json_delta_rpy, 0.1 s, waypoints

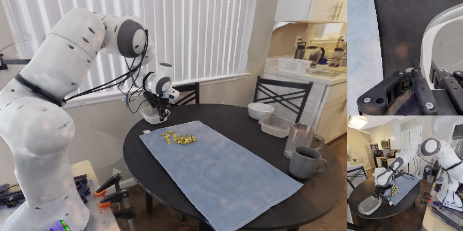R 580 421 41, 2 23 -97, 8 97 23, 17. Camera 58 -499 528, 51 76 -40, 83 -55 0

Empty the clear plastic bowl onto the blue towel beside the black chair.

{"arm": {"position": {"x": -2.6, "y": -0.7, "z": -1.3}, "rotation": {"roll": -0.6, "pitch": 0.3, "yaw": 0.3}, "grip": 0.00}}
